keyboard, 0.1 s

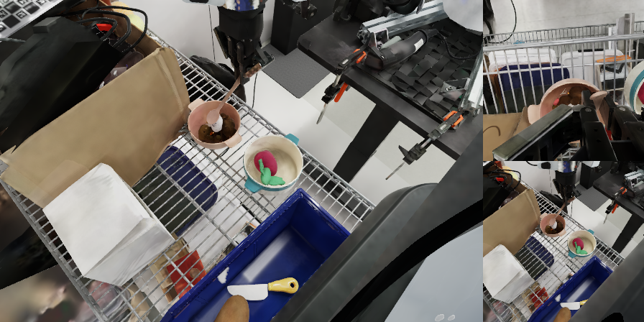R 2 454 422, 1 100 -2, 66 -3 -75, 13. Camera 611, 0 89 45, 100 0 0

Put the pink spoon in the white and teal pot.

> d7 s4 q4 x13
